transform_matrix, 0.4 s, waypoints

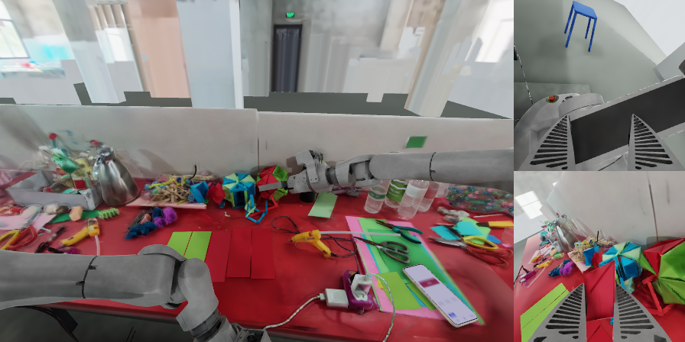R 680 -7 179, 44 77 -47, 70 -62 -35, 46. L 110 -6 2, -51 -51 -69, -86 32 39, 100. Base. Camera 42 26 612, 87 0 -49, 0 -100 -1
right matrix: 0.560 0.703 0.439 0.680 0.175 -0.618 0.766 -0.007 0.810 -0.352 -0.469 0.179; gripper: 0.046
left matrix: -0.021 -0.863 -0.505 0.110 -0.797 0.320 -0.512 -0.006 0.603 0.392 -0.694 0.002; gripper: 0.100
base: 0.000 0.000 0.000

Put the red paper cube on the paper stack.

right matrix: 0.482 0.706 0.519 0.711 0.306 -0.690 0.656 -0.187 0.821 -0.158 -0.549 0.129; gripper: 0.045
left matrix: -0.027 -0.869 -0.493 0.110 -0.794 0.318 -0.518 -0.006 0.607 0.378 -0.699 0.003
base: 0.000 0.000 -0.003
